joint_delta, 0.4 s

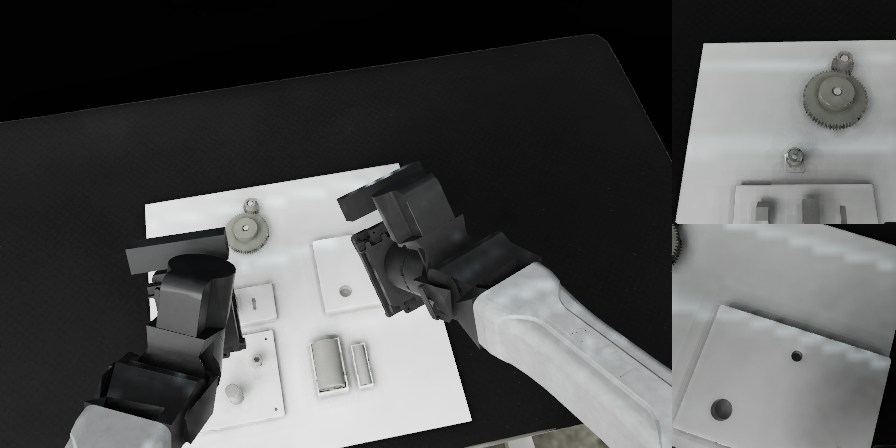R joints 18 100 70 -29 2 1, 382 -130 81, 51 14 -85, 28 -96 1, 30. L joints -27 97 63 -14 -18 -17, 389 98 87, 70 -2 -71, -4 -100 -2, 28. Camera 145 -1 763, 44 -10 -89, -22 -98 0

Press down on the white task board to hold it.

R596186321462582598500 L500201395356569566499
